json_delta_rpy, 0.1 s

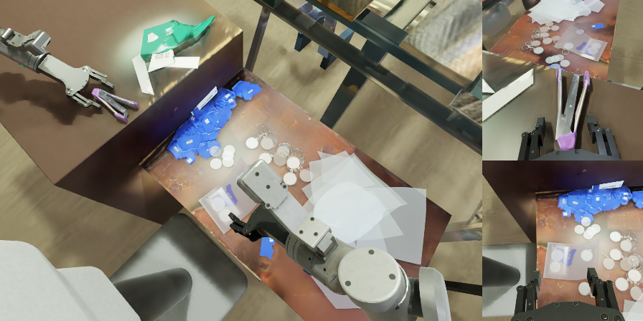R 342 -70 290, 0 71 -71, 100 0 0, 61. L 310 396 203, 32 -81 -49, -93 -37 0, 55. Camera 272 -121 773, 24 23 -94, 68 -73 0

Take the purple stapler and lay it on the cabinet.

{"right": {"grip": 0.85}, "left": {"position": {"x": -0.8, "y": 2.7, "z": 12.3}}}
